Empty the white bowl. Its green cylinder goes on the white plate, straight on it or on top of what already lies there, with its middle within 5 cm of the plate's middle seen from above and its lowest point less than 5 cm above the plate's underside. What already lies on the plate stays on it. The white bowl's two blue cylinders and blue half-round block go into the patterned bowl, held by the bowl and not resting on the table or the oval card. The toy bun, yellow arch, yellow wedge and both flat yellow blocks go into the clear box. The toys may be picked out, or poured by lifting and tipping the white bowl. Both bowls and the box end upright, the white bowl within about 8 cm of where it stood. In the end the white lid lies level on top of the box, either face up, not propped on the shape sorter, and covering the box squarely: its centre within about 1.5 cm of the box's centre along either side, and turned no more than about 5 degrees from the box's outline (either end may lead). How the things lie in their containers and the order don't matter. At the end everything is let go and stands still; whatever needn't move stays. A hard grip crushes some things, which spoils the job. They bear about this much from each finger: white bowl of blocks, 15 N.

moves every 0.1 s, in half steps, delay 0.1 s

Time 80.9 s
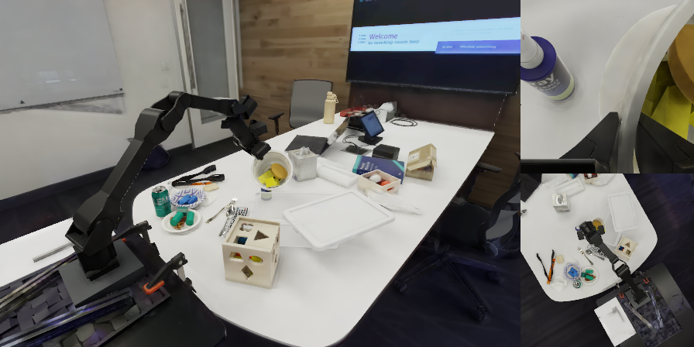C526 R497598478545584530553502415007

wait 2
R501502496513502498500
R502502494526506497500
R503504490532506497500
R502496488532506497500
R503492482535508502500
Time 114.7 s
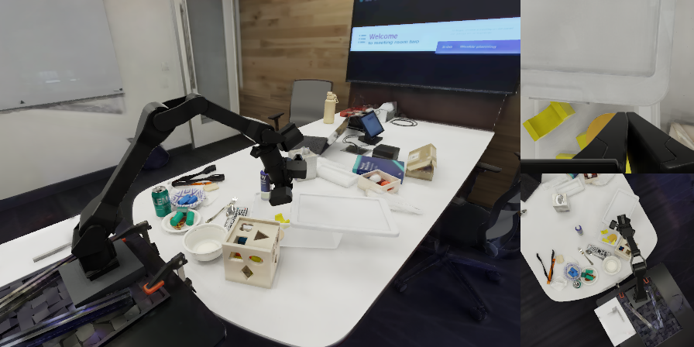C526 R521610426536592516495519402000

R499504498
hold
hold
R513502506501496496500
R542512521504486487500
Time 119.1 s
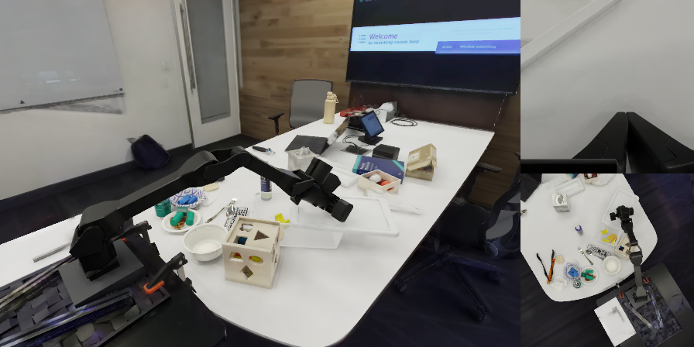C526 R563627441569558544554500416000

R483504514
R478506516
R475506522
R475504520
R472506517
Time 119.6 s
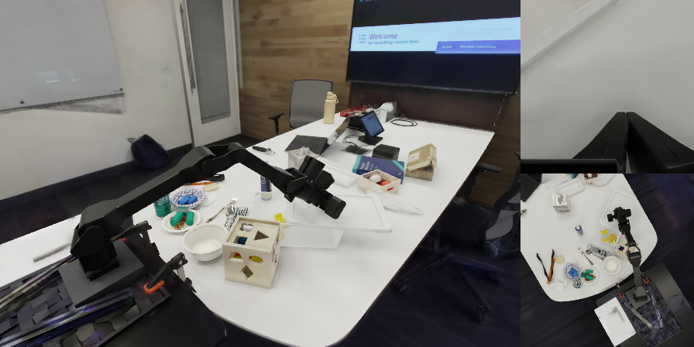C526 R559627445569557544554499416000

R469508512
R468506509
R468504509
R468506509
R471506508
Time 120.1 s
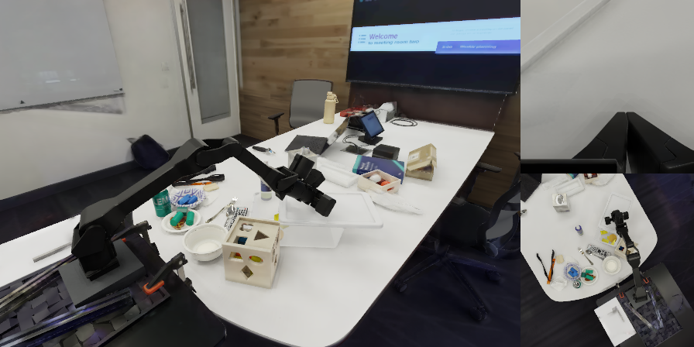C526 R552627447569557544554499416000

R469506507
R468506509
R467508507
R467506505
R468506503
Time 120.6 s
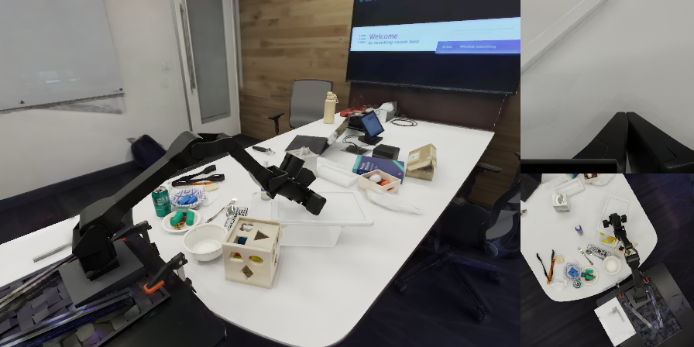C526 R545627449569557544554499416000

R468506503
R468506503
R468508503
R479506502
R480506503
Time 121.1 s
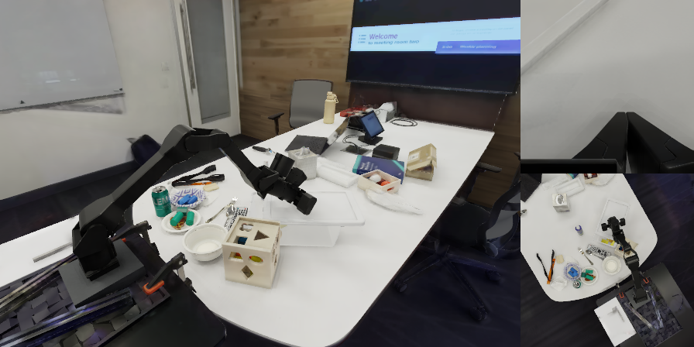C526 R538627450570557544554499416000

R479506502
R479506502
R479506502
R479506502
R480506503
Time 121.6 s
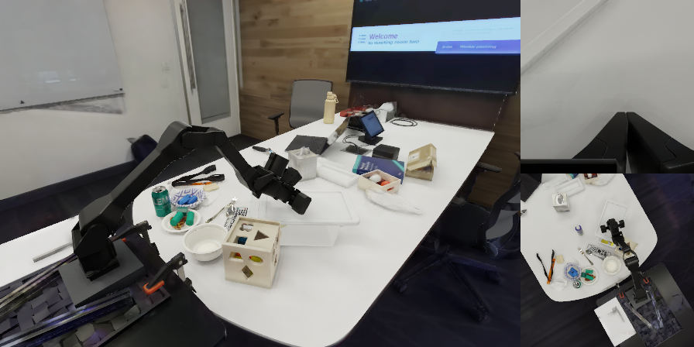C526 R534627450570557544554499416000

R483506501
R483506501
R485506502
R487506502
R487504500
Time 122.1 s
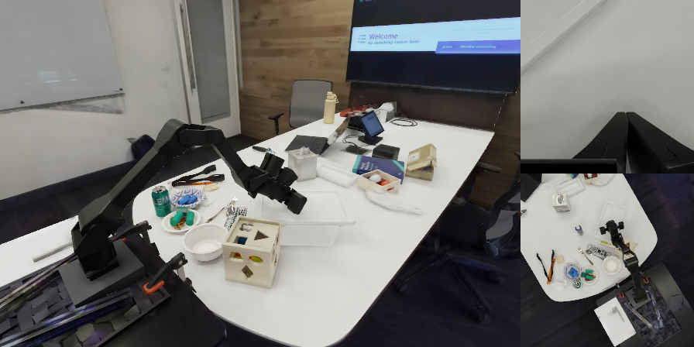C526 R531627451570557544554499416000

R488506498
R487506500
R487506500
R487506500
R487506500
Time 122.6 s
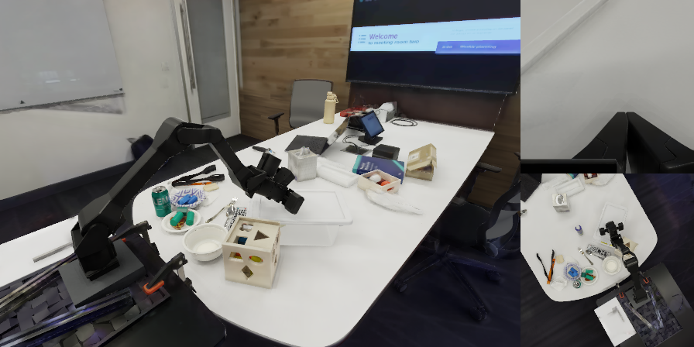C526 R529627451570557544554499416000

R487504500
R485506502
R487506500
R490506499
R494506500
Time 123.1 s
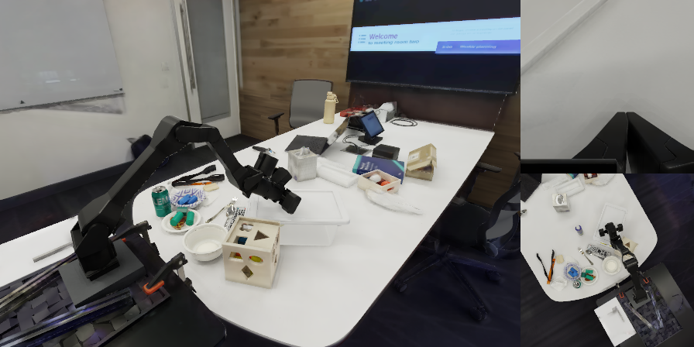C526 R526627451570557544554499416000

R496504499
R496504501
R496506501
R496506501
hold
R498504499
R498504499
R498488499
R498470499
R498478499
R502486501
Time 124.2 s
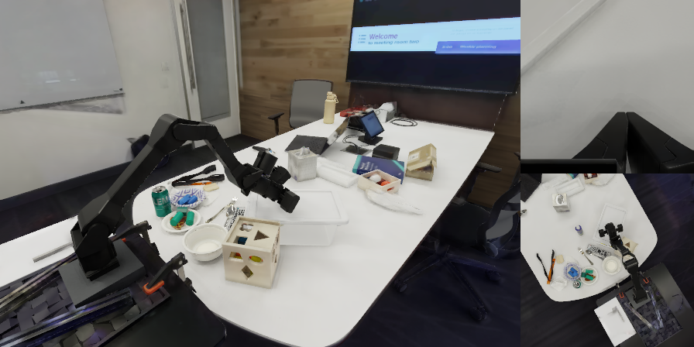C526 R525625451568559543554499416000

R504494501
R502496501
R504494501
R502496501
hold
hold
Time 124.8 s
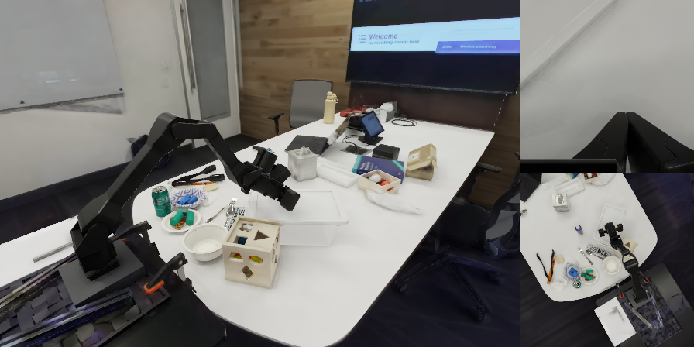C526 R525624451569558544554499416000

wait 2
R503500503
R515502505498500501500
R528500512496498505500
R540500514493496508500
R547498516491496510500
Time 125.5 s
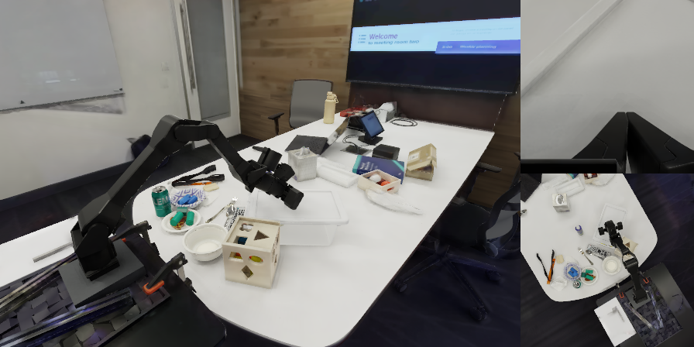C526 R529624453567560543555499416000

R550496515490496512500
R547494512492496512500
R542492506492496512500
R535492502492496512500
R525492499493496510500
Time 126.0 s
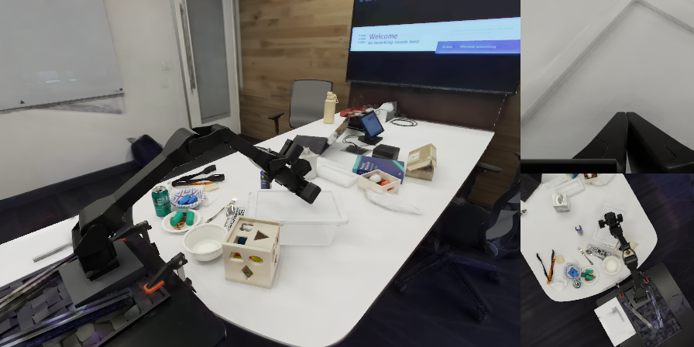C526 R540623456559570541557499418000

R517494499496498507500
R509496498496498505500
hold
hold
hold
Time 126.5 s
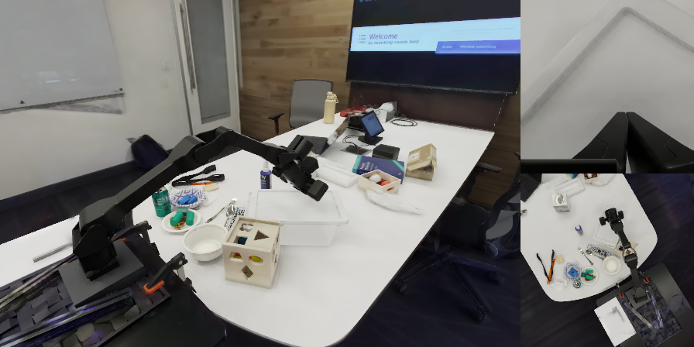C526 R544622455555574539559500419000

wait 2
R500504500
R500506500
R500506500
R500506500
R502508501
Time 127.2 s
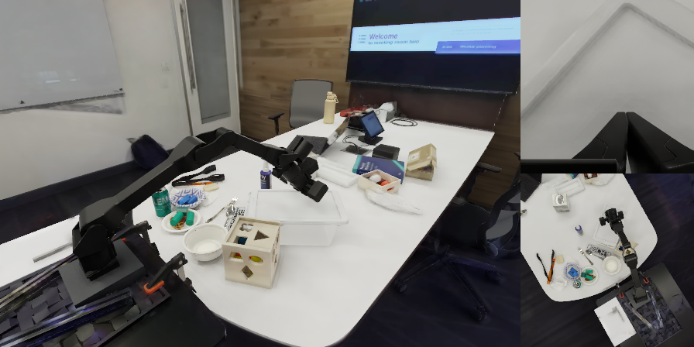C526 R544623455555574539559500419000

R500506500
R500506500
R500506500
R500506500
R500508500
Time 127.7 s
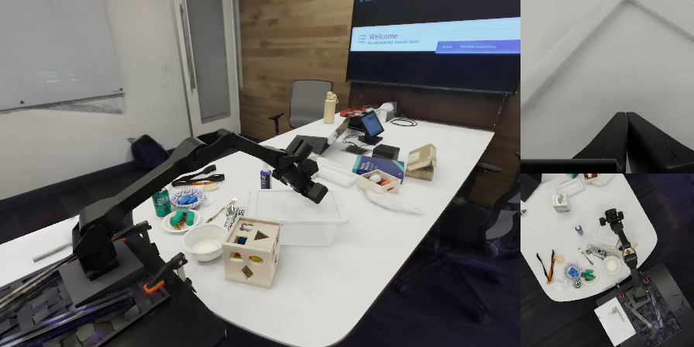C526 R544625455555574539559500419000

R500506500
hold
R500506500
R500510500
R500506500
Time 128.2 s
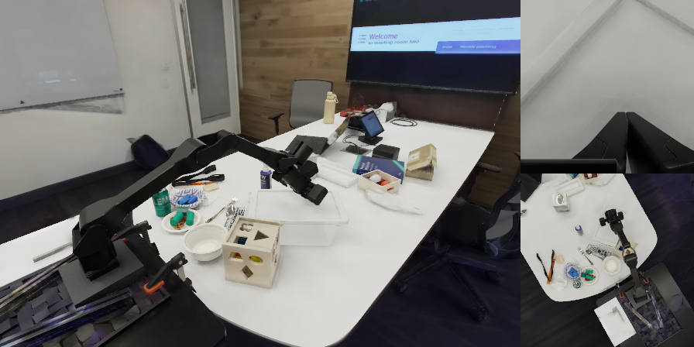C526 R544626455555574539559500419000

R500504500
R500500500
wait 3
R496502501
R494502500
R491506502
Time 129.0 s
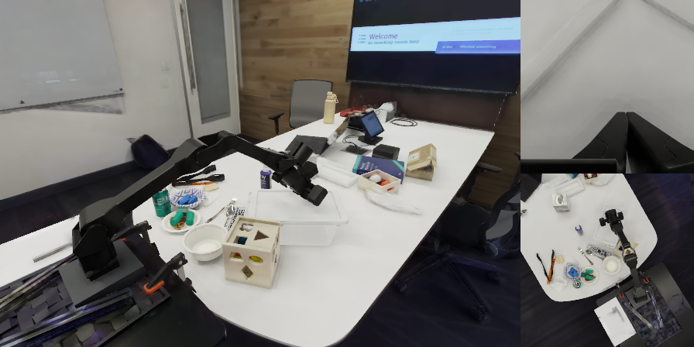C526 R543627455555574539559499419000

R493506502
R491506502
R489504501
R487504502
R489504503
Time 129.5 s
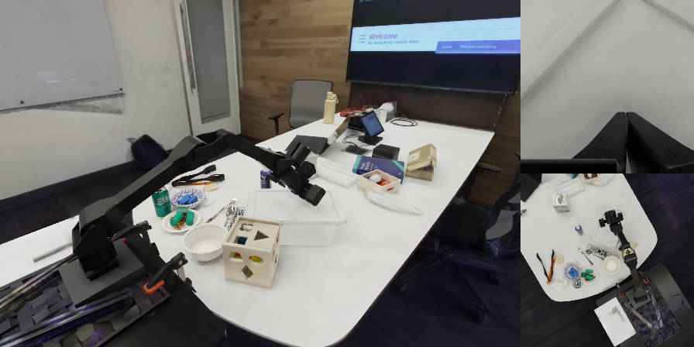C526 R542627456555574539559499419000

R494506500
R498504499
R498504499
hold
R498504499
R498504499
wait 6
R500486500
R500468500
R479444502498514508500
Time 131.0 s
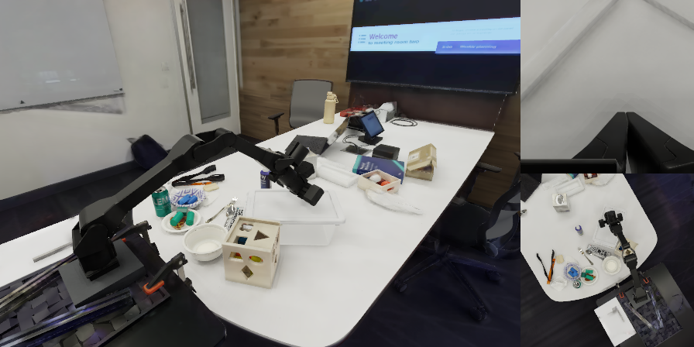C526 R540626455554574539559499419000

R459422504498528514500
R471442506499520510500
R493474502499506502500
R507494498
R504494501
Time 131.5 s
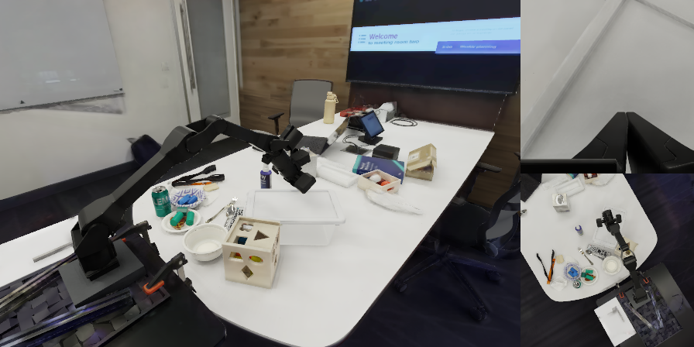C526 R535617456552579531549501413000

R503490503
R504488501
R504494501
R501496502
hold
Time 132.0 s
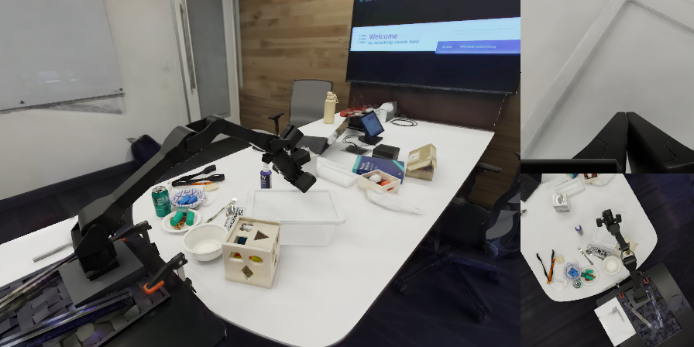C526 R535616456553579531549501413000

hold
R493500502501502502500
R477506508500506506500
R454512515500512513500
R430514523501516519500
